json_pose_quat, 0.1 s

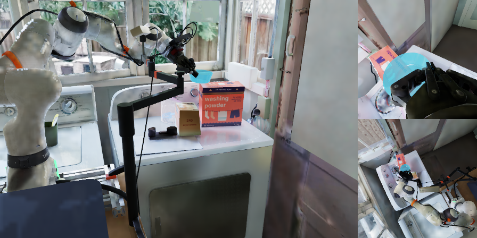R 350 -703 292, -58 -55 -61, -58 80 -18, 6. Camera -921 -194 565, 89 -30 -34, -32 -95 0
{"arm": {"position": [0.350, -0.703, 0.292], "rotation": [0.392, 0.238, -0.864, 0.210], "gripper": 0.006}}

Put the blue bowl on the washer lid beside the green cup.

{"arm": {"position": [0.351, -0.663, 0.301], "rotation": [0.407, 0.239, -0.858, 0.202], "gripper": 0.000}}
